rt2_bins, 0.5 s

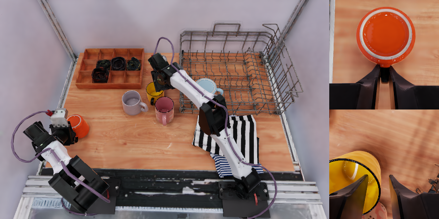R 472 38 67, 51 16 -85, 32 -95 2, 34. L 216 435 71, 78 0 -63, 1 -100 2, 13. Camera -166 -1 948, 50 3 -86, 2 -100 -2

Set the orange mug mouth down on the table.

0 127 128 129 128 127 129 255 128 128 129 128 128 128 120
